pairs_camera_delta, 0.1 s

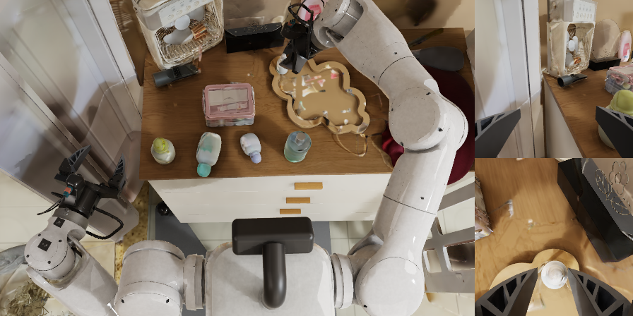R 131 -264 1149, -46 15 88, 27 -92 29, 33. L -312 -8 1011, 25 -81 52, 97 25 -9, 90. Camera 1083, 1 -30 -96

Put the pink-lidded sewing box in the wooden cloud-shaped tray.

R: position x=-6 y=-1 z=-38 rotation rx=+1.0 ry=-2.5 rz=-1.6 grip=+40 | L: position x=+0 y=+0 z=+0
